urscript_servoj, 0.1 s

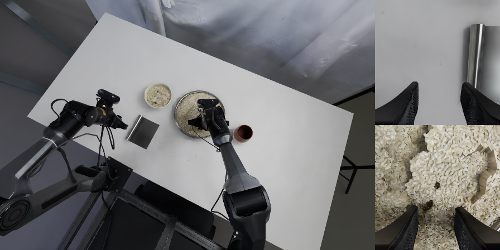R joints 41 134 -107 -4 61 16, 389 12 44, 15 6 -99, 42 -91 1, 33. L joints 11 75 -38 4 48 6, 225 355 114, 22 9 -97, 1 -100 -9, 37. Camera 168 -2 786, 24 12 -96, 44 -90 0
servoj([0.7176, 2.3431, -1.8757, -0.0686, 1.0573, 0.2817]) # right
rq_move(170) # right
servoj([0.1979, 1.3162, -0.6588, 0.0656, 0.8408, 0.1129]) # left
rq_move(161) # left

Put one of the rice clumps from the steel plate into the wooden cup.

servoj([0.7193, 2.3437, -1.8581, -0.0681, 1.0521, 0.2843]) # right
rq_move(187) # right
rq_move(159) # left
